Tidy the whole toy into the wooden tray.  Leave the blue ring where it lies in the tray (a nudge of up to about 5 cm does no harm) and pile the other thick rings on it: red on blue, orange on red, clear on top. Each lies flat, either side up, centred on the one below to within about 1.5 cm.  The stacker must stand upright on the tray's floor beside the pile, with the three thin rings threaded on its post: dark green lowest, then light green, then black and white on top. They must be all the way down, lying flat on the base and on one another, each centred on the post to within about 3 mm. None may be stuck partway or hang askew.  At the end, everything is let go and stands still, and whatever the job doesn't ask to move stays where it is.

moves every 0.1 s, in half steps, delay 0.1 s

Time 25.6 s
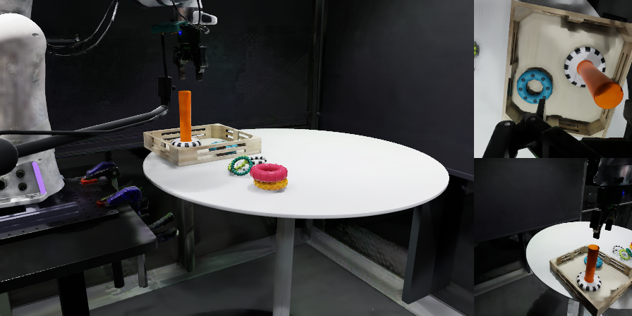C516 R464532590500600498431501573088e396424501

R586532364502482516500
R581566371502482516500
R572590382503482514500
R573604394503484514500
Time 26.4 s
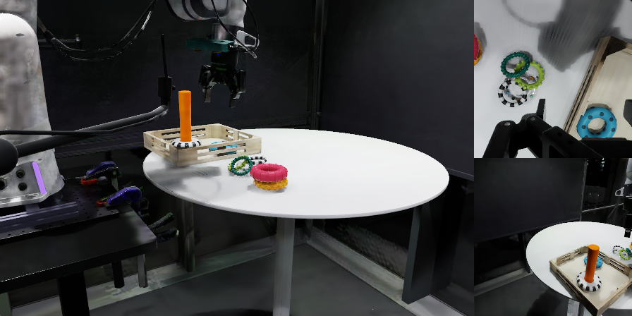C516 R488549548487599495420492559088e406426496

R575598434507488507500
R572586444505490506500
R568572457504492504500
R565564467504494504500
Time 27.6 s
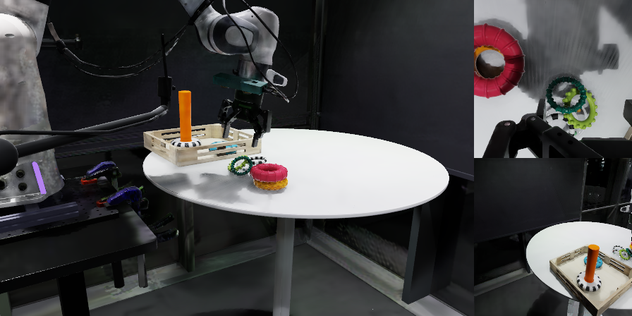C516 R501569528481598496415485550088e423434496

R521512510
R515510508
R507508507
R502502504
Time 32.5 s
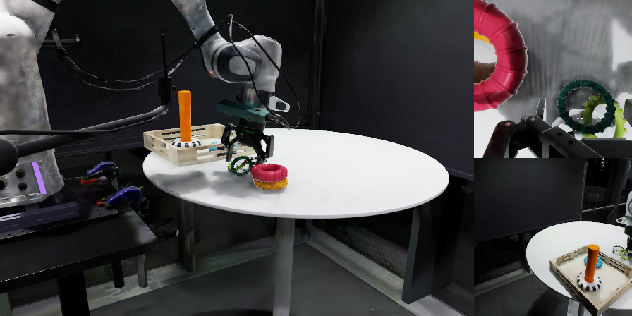C516 R503586529480598496415485550088e432442499

R496496498
R498496498
R498496498
R498496498
R498496498
R496496498
R496498498
R496498498
R496498498498500502460
R496498498498500502460
R496500498498500502460
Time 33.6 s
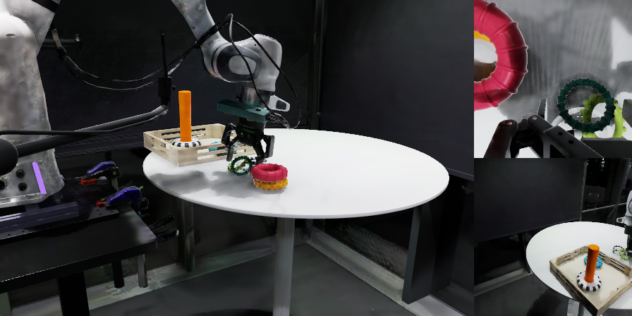C516 R503586529480598497415485550081e432442499

R498500498500500502460
R498500498500500502460
R498500500500500500460
R500500500500500500460
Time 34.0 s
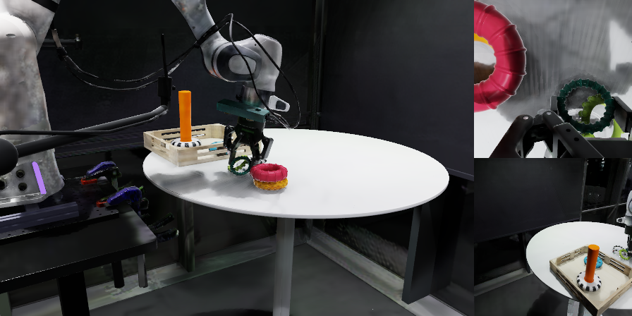C516 R502586529480598496415484550064e432442499

R500500500500500500460
hold
R500478502
R498456504
R490426519496490496490
R482404534491482491490
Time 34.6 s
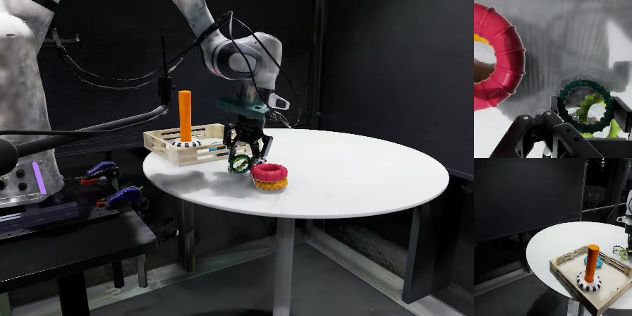C516 R502583529479598496415484550064e430441499

R461386565478462484490
R439378591470448479490
R422378615461440478490
R415380626457436478490
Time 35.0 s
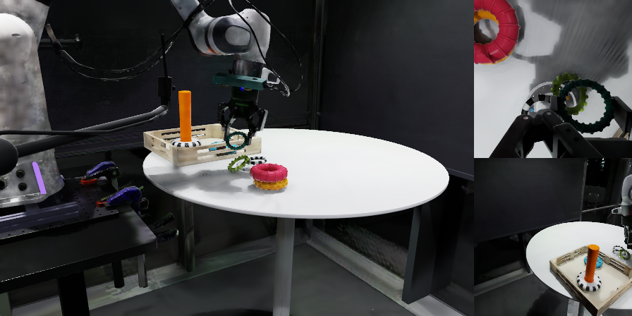C516 R498568539486598485406492534064e421434501

R417388624456436483490
R425396623454438485490
R435402626451440489490
R442408633449442491490
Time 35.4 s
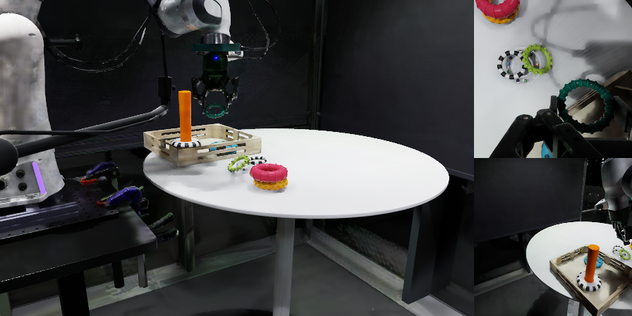C516 R482550558502592462400503500064e408430507

R445420641447444494490
R448434650445444498490
R454462652446448504490
R458486649447454508490
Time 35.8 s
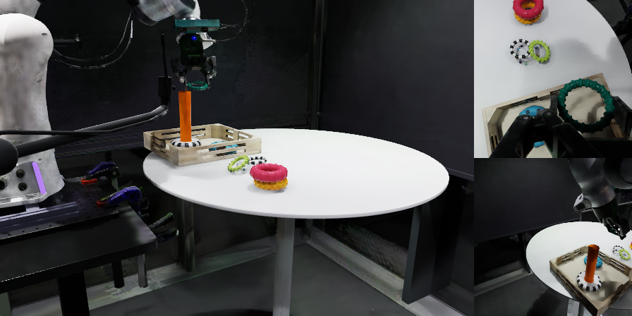C516 R469534576519579442405501470064e404433518

R468512636451462507490
R475530625457470509490
R485546602464478506490
R491552583470482505490
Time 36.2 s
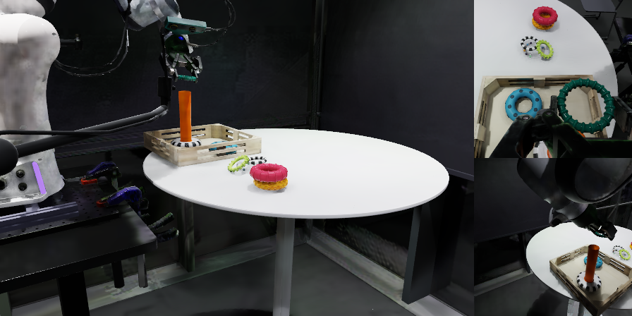C516 R459532592530565430413488452064e404445534

R500554556480490504490
R504554538490494501490
R511540525
R512524519
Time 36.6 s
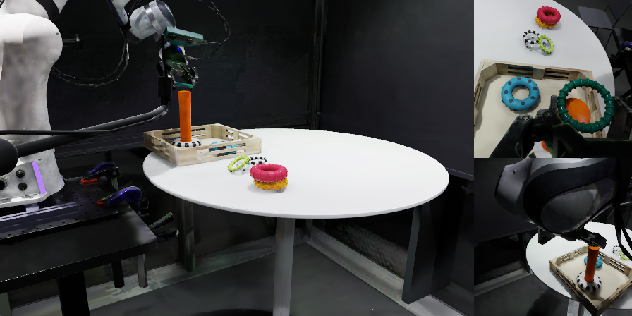C516 R457538598531559425416481450064e404455544

R512514519
R512512519
R512512517
R512514515
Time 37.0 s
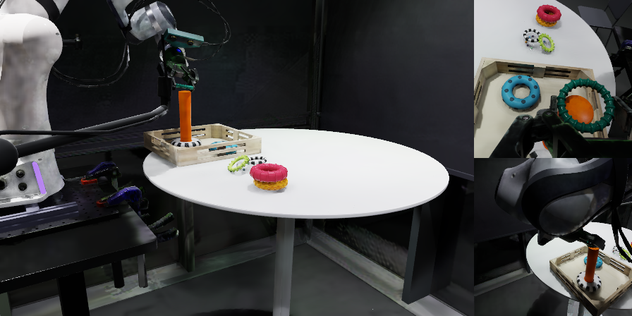C516 R457539599531559425416481450064e405456544

R509514513
R507512511
R503508508
R502502504
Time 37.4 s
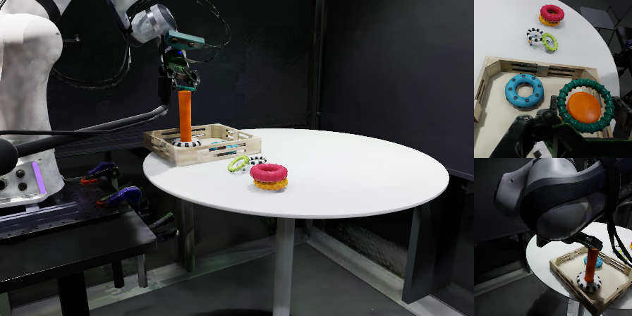C516 R458541600532558425416481449064e405458545

hold
R500494498
R500494498
R500496496
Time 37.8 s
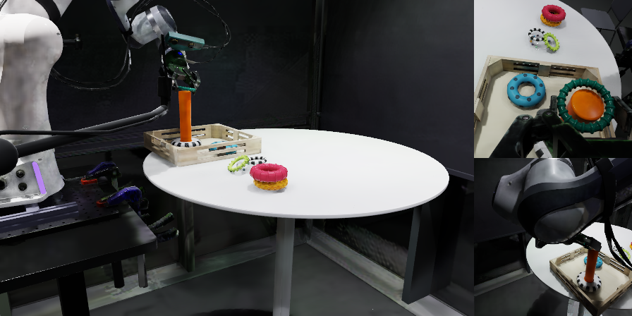C516 R458541601533558425416482449064e405459546

R500498496
R498500496
hold
R498500496
R498500496
R498500496
hold
R498500496
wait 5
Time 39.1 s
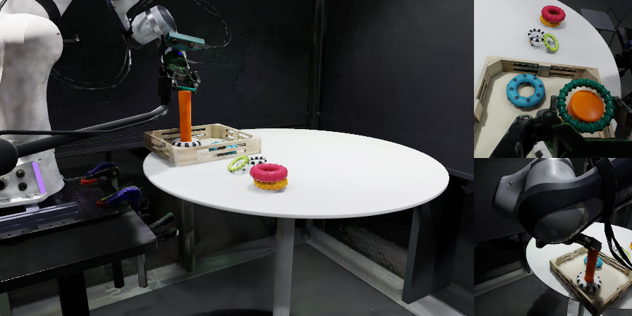C516 R458541601533558425416481449064e405459546

hold
hold
R498502498
R495506494500500500490
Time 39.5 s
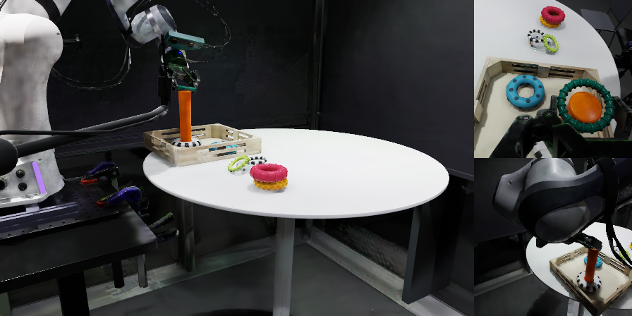C516 R458540600533558425416481449064e404458546

R493508493
R491508491500500498490
R491510493
R491510495
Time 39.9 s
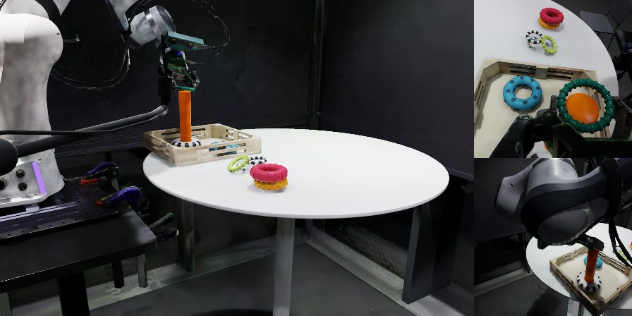C516 R458540599533556424416480449064e404458546

R494512499506500495490
R496514502509500493490
R498518504511500493490
R500520504513502493490
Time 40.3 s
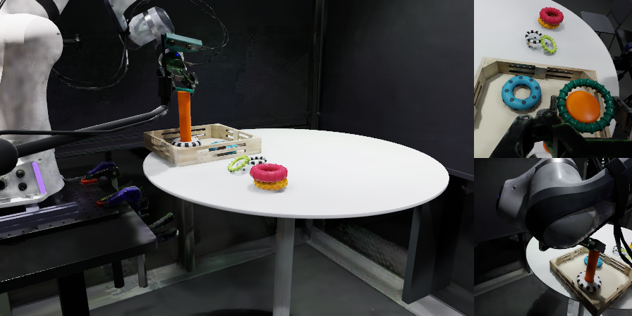C516 R457542598534557425417482448064e404456545

R500518504511502493490
R502520504511502493490
R504522504511502493490
R505522506512502495490
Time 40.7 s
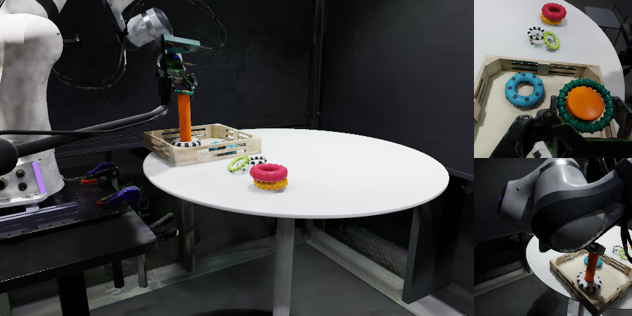C516 R457544598536559427416486447064e403455544

R507522505513502493490
R509522507515502492490
R507520505515502490490
R507520505515500490490
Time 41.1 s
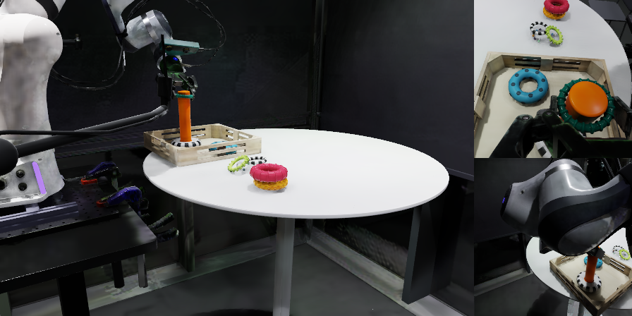C516 R457547599537561430416491447064e403454543

R507520505517500488490
R509518507515500488490
R511518505511500491490
R511518505507500493490
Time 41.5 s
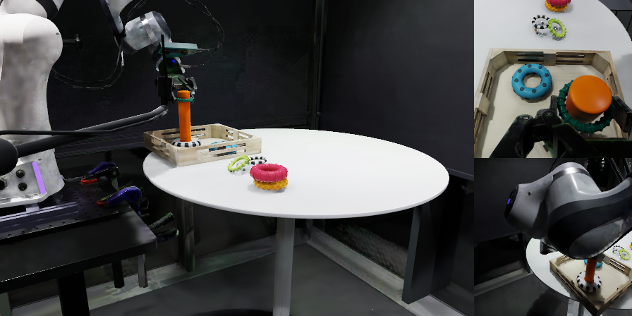C516 R456550599539564434415496447064e403452541

R511520505506500495490
R511522507506500495490
R511524507506498495490
R511526509504498496490
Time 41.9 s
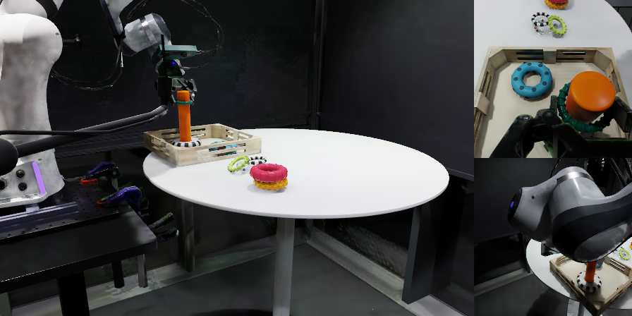C516 R456552599539565434415498447064e403451541

R511526509504498496490
R511528511504500496490
R513530511504500496490
R513532513
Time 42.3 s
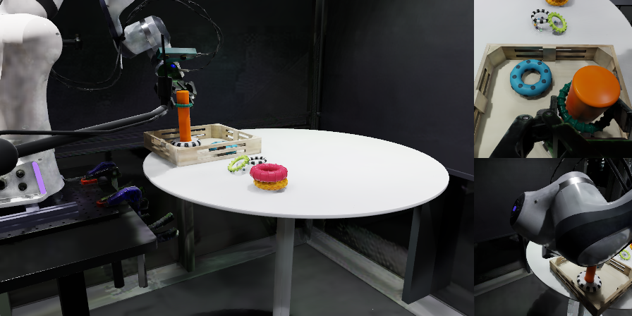C516 R456554598539565435415498447064e403451541

R513534513
R514536515
R514536515
R514532515
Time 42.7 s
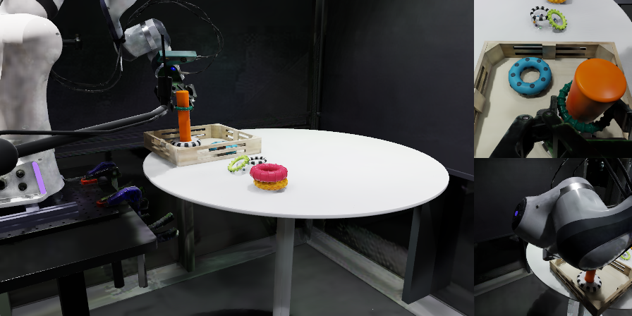C516 R456557598539565435415498447064e404452541

R514532515
R512532515
R512534515
R512534515
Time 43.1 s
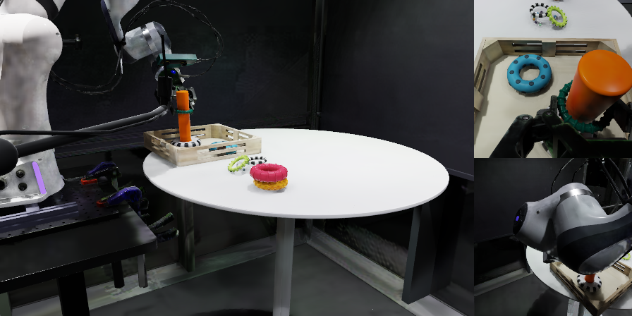C516 R456559598539565435415498447064e404453542

R514536515
R514536515
R514536515
R512536515
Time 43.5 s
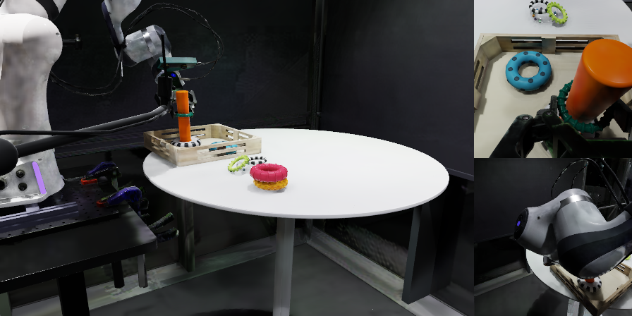C516 R456562598539565435415498447064e405454543

R512536515
R512536517
R512536517
R514536517503500494490
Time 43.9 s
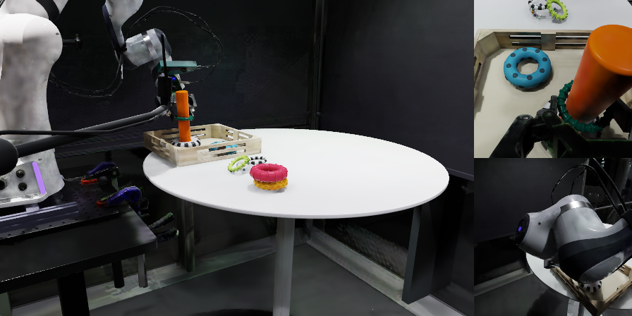C516 R456565598539565435415498447064e405456544

R514536517503500494490
R514532517
R512532517
R512532517
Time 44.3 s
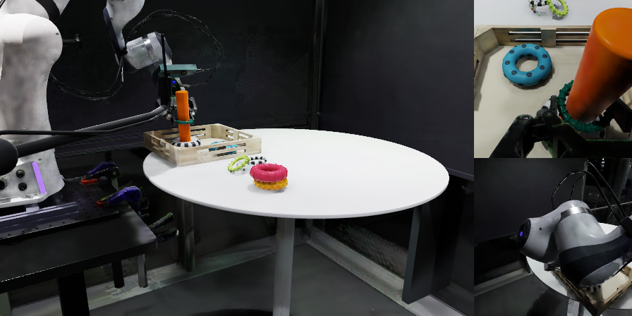C516 R456568598539565435415498447064e405457544

R512534517
R512536517
R512536517
R512538517
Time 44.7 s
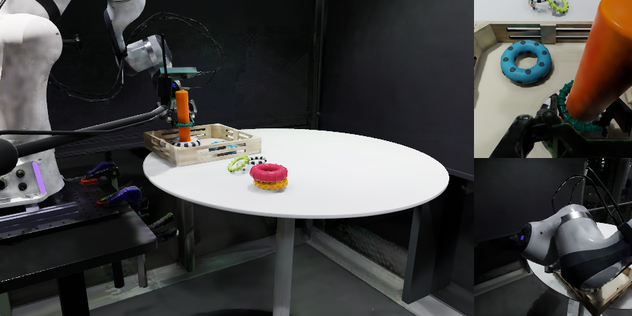C516 R456570597539565435415499447064e406458545

R512536519
R512536519
R512536519
R512536519
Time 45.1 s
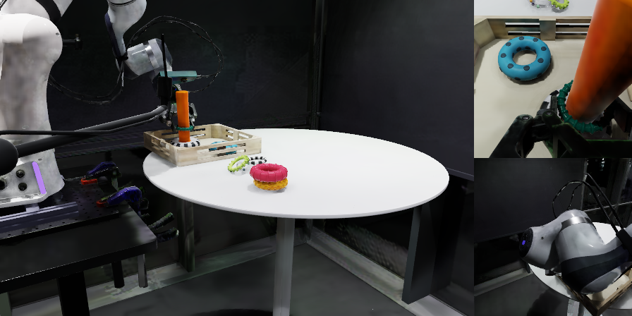C516 R456573597539565435415498447064e406459546

R512538521
R512538521
R512538521
R513532523
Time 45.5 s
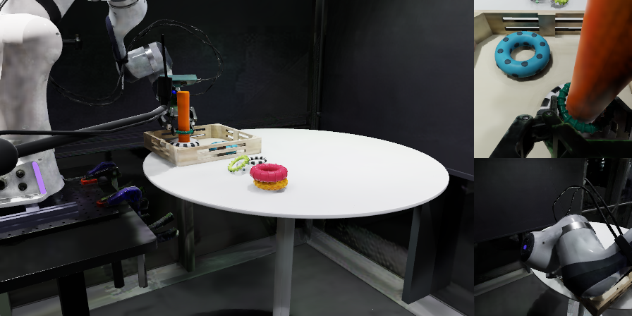C516 R456576597539565435415498447064e407461546

R513526523
R513520525
R513516525
R513514525
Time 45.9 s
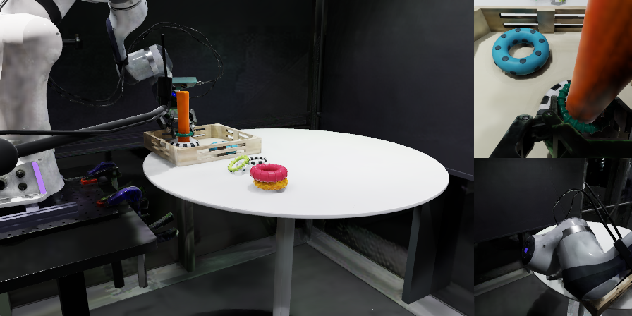C516 R456578597539565435415498447064e407462547

R513516525
R510514521
R508512517
R505506510
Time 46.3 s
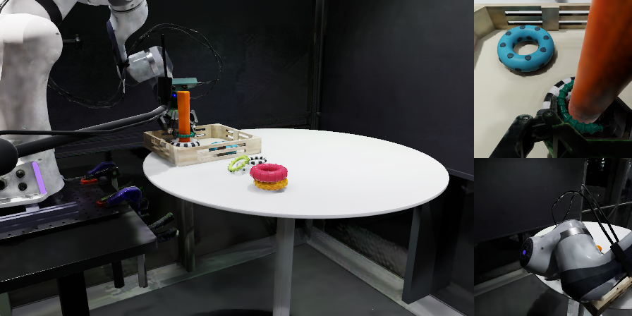C516 R457579599540565436415500447064e407463548

R503500506
R502496500
R500494498
R500494496
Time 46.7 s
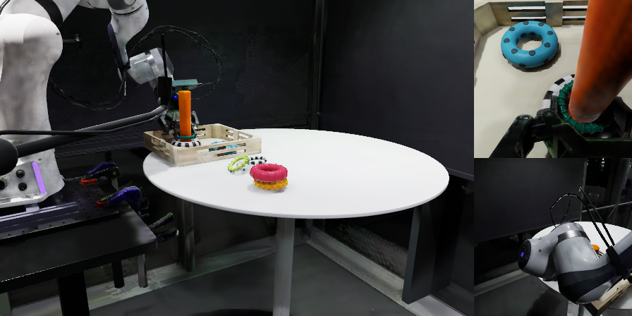C516 R458581600541565436415501447064e407465549

R497494494
R497494494
R497496494
R497496494
R497496494
R497496494
R497496494
R498496496
R498496496
R498496496
R498496496
R498496498
R498498498
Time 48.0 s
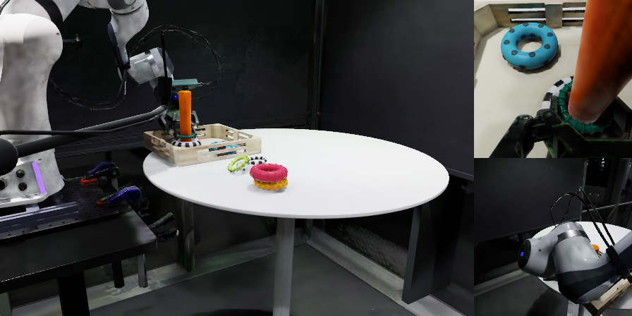C516 R458580600541565436415501447064e407465549

R498498498498500502520
R498500498498500502520
R498500498500500502520
R498502500500498502513
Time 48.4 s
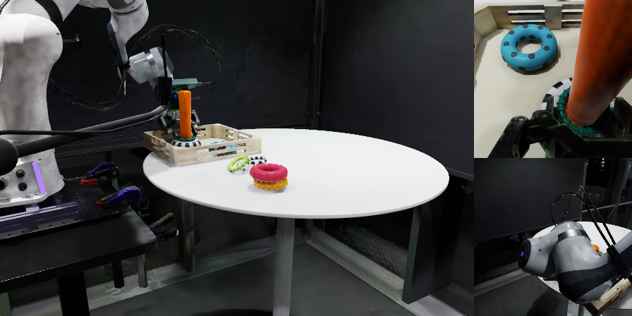C516 R458580599541565435415501447075e407465549

hold
hold
hold
hold
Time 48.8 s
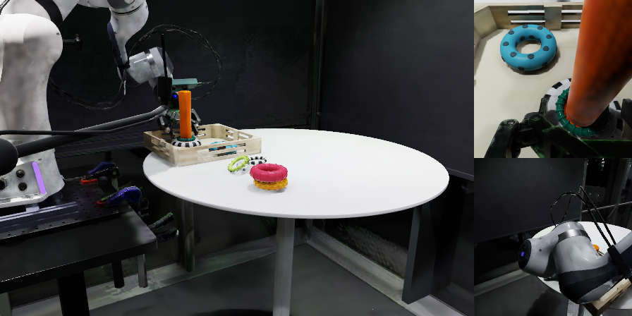C516 R458580599541564435415500447084e407465548

hold
hold
hold
hold
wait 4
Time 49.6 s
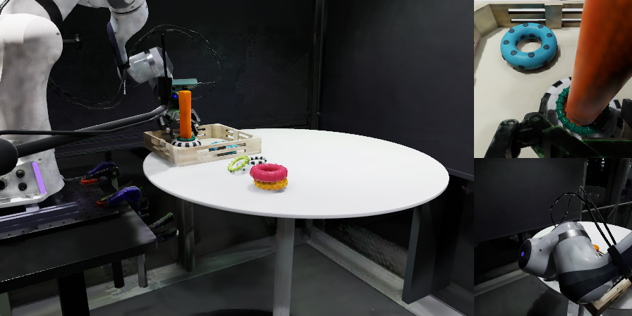C516 R458580600541565436416500446084e407464548

R500474502
R498448504
R496398504
R494358501
R497326490
R500310480
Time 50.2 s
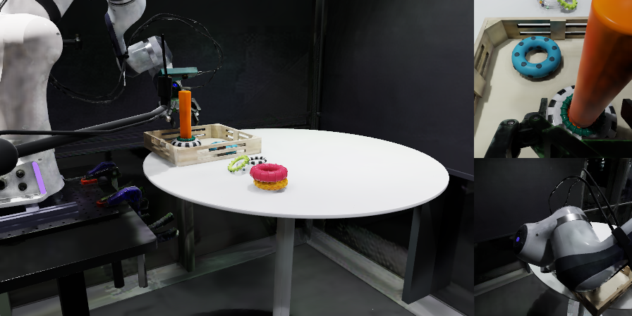C516 R458567602542565437416502446084e405458545

R513328456504510500500
R527354435510516499500
R546402407531540493500
R562440387547562489500
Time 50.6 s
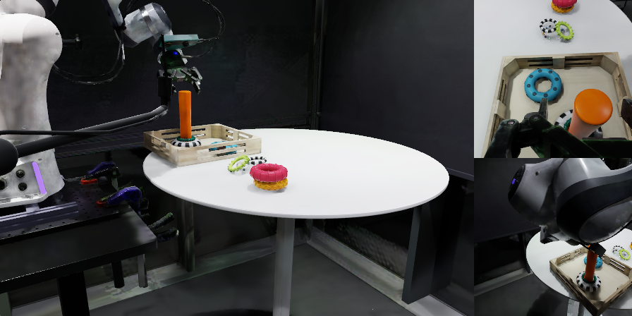C516 R461542599540568438414505449084e402446536

R578486367561582485500
R589516354565592483500
R590544347561600485500
R586560350555604488500
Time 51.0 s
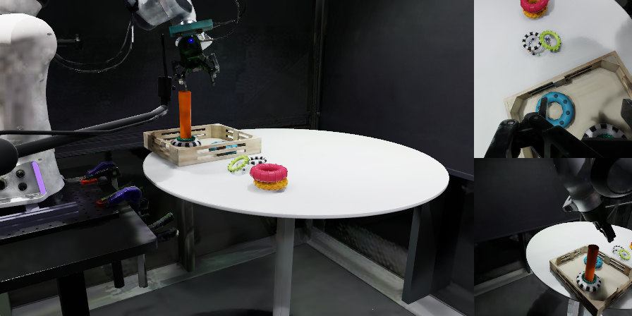C516 R474538581523582448403519488084e405434520

R580576361548608493500
R577586371544610497500
R570592388534608502500
R568596400529604505500
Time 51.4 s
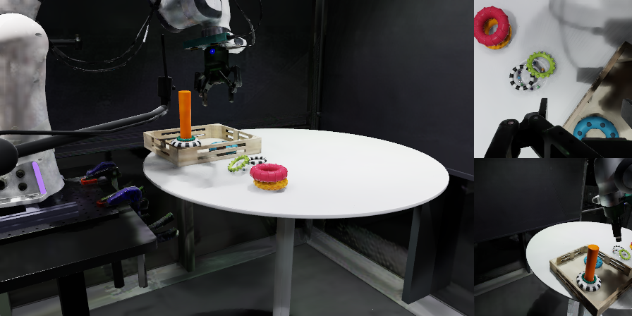C516 R487549558500593464412517545084e409431509

R564594421521594508500
R561594435515584510500
R555584452507572511500
R552574464505562512500
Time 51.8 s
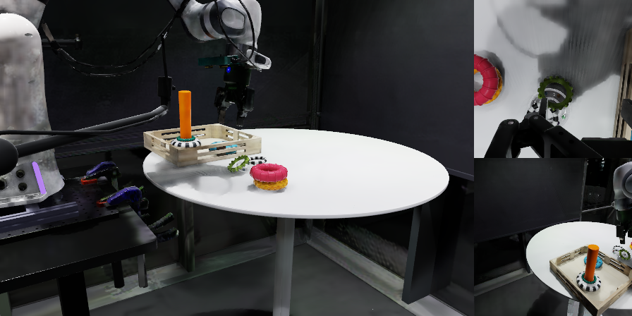C516 R494561542482596480442506581084e417433504

R550558481501548510500
R545546491501536508500
R536530502499524506500
R527520509498514504500
